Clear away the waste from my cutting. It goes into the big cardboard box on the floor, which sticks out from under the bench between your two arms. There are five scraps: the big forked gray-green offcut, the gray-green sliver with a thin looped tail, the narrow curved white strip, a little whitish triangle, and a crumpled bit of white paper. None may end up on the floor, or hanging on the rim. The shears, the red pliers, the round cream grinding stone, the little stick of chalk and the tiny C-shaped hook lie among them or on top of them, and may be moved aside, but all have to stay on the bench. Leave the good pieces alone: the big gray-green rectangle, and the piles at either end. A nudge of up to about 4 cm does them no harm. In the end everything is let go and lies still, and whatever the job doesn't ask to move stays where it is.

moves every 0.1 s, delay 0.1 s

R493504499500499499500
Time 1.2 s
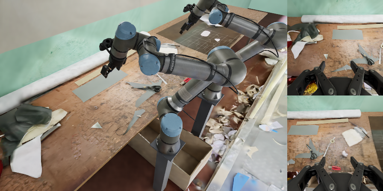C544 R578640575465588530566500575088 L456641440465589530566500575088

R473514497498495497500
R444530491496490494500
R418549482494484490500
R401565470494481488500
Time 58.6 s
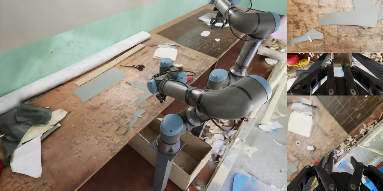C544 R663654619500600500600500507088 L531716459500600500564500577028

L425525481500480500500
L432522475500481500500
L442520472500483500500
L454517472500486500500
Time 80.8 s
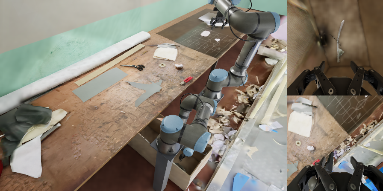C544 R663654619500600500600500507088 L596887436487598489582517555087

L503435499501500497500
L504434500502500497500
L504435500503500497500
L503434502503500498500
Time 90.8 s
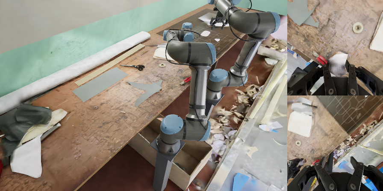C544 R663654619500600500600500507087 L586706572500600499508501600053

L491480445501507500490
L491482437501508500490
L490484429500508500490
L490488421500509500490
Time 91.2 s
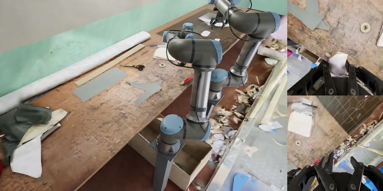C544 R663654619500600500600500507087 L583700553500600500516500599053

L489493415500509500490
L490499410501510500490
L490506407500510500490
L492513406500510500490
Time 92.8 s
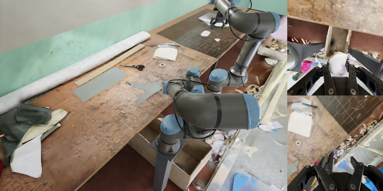C544 R663654619500600500600500507087 L573724449500600500551500586053

hold
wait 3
L501503503500501500490
L504508507499502501490
L507513511499503501490
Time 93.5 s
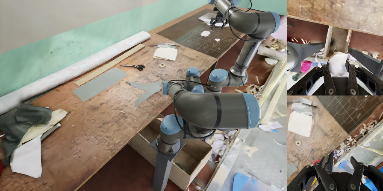C544 R663654619500600500600500507087 L574726450500600500552500585053

L509517515499503501490
L511522517499504501490
L514529518499505501490
L517535517499505502490
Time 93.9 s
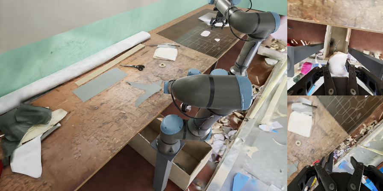C544 R663654619500600500600500507087 L578734456498600498556502583053

L519540516499506502490
L521546514499506502490
L522552510499507502490
L524557504499506502490
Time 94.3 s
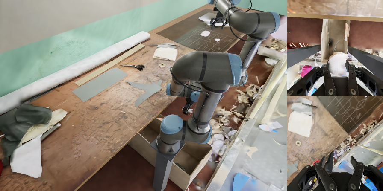C544 R663654619500600500600500507087 L585750461496600498562504578053

L524561498498507503490
L523565492498507503490
L521568486499508503490
L519569478499507502490
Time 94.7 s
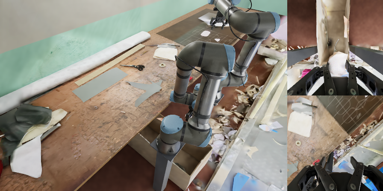C544 R663654619500600500600500507087 L594773459492600496569508572053

L516568472499507502490
L512566467499507503490
L507563463500507503490
L503560459500507503490
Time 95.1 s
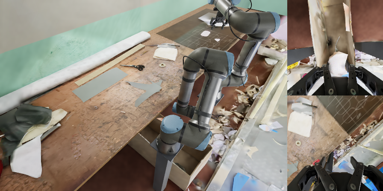C544 R663654619500600500600500507087 L598795449489599497574511566053

L499555458499506502490
L496549458499506502490
L492542460499505502490
L491536462500504502490
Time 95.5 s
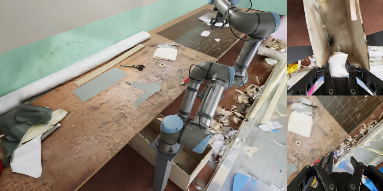C544 R663654619500600500600500507087 L597815434486599497579513560053

L490529468500504502490
L491523473500503501490
L493516481
L496510488500501500490
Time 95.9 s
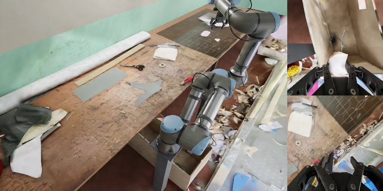C544 R663654619500600500600500507087 L593826422484599497581515556053

L499504495
L500501498
hold
hold
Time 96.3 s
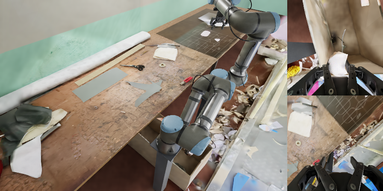C544 R663654619500600500600500507087 L593827421484599498582515556053

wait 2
L500504502
L501512507501501501490
L503525514
L504538521502502501490
L505550526502502501490
L505560531503502502490
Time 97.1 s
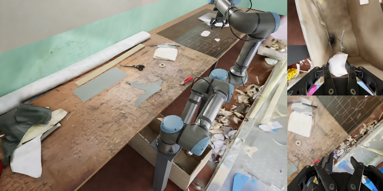C544 R663654619500600500600500507087 L595839427483598500583514554053

L504568533503502503490
L502574535504503503490
L500578535504503503490
L498581534504503503490
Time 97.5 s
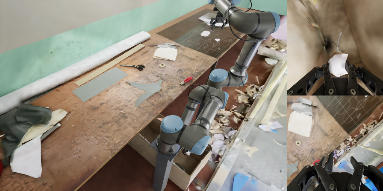C544 R663654619500600500600500507087 L596865440480598506584514552053

L495582532504503504490
L492581529504503504490
L490578525504503504490
L488574521504502504490
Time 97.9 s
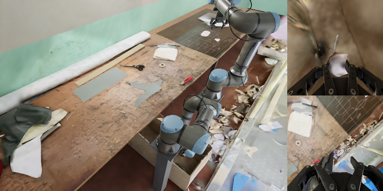C544 R663654619500600500600500507087 L594895452476596512585515550053

L487568517504502504490
L485561514503502504490
L485554510502502504490
L485547507502502504490
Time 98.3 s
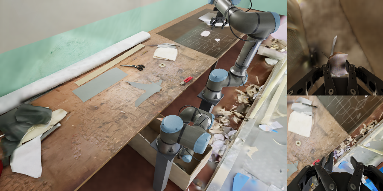C544 R663654619500600500600500507087 L590916457472594517586517549053

L487539505502502503490
L488530503502502502490
L491521501
L494513500
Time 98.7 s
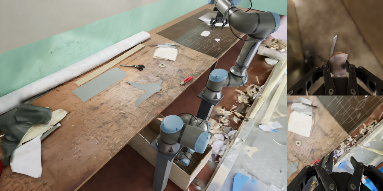C544 R663654619500600500600500507087 L586930459469593521586518547053

L497506500
L499502500
hold
hold
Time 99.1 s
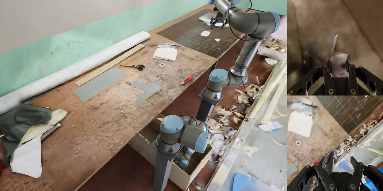C544 R663654619500600500600500507087 L585932459469593521586518547053

hold
L499500500500500501514
L498499500500500502514
L502482493498500500514
L508466486495500497510
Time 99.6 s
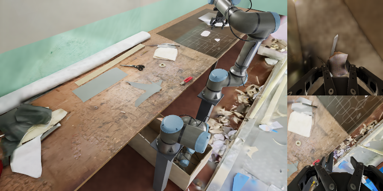C544 R663654619500600500600500507087 L584931458468592520586520547062

L513448481492500494500
L515444479491500493500
L510461487494500495500
L505484496498500498500
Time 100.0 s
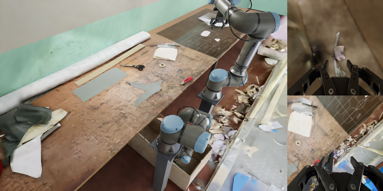C544 R663654619500600500600500507087 L588914451474596511587519545067

L500500502
hold
hold
L505478491496500497465
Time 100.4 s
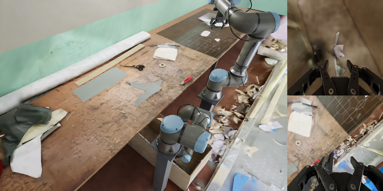C544 R663654619500600500600500507087 L589912451474596510587518545067

L509456482492500494465
L513438479490500492466
L512438482491500492482
L511437484491500493500
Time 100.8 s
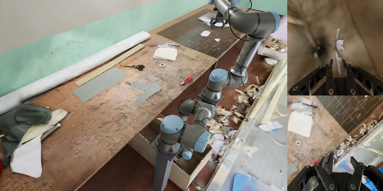C544 R663654619500600500600500507087 L592894443482598499589516543032

L511437485491500493500
L510436488493500494500
L509436490495500495500
L507435493499500496500
